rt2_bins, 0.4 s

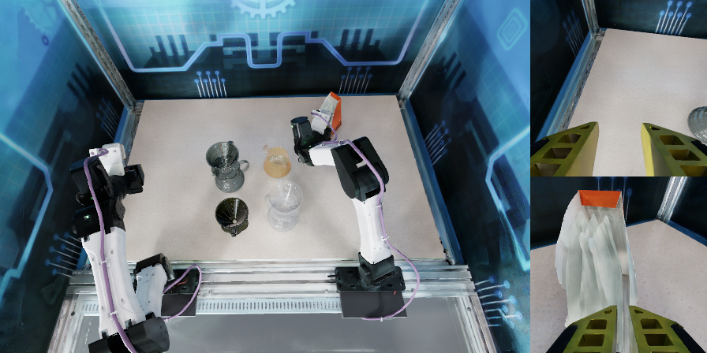R 532 -227 77, 75 -57 -34, -56 -82 12, 8. L 249 372 268, 81 15 -57, 17 -98 0, 35. Camera -157 -12 941, 49 2 -87, -1 -100 -2

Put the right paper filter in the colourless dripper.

0 134 123 125 128 128 128 234 128 128 128 128 128 128 156
